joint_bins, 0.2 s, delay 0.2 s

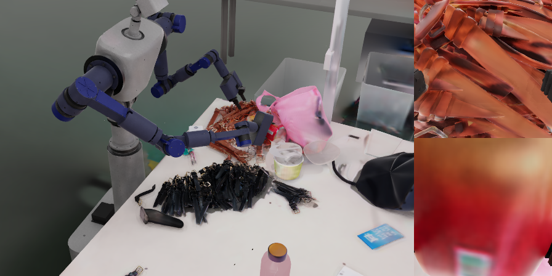R joints -28 110 41 -37 65 33 -139, 554 257 110, 28 80 -53, 21 49 85, 65. L joints 72 85 -75 -129 5 99 -17, 363 438 121, 53 2 -85, 4 -100 0, 82. Camera 903 -1535 1301, -28 77 -56, 94 34 0

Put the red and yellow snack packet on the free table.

128 113 123 98 119 138 152 129 128 128 128 128 128 128 128 255
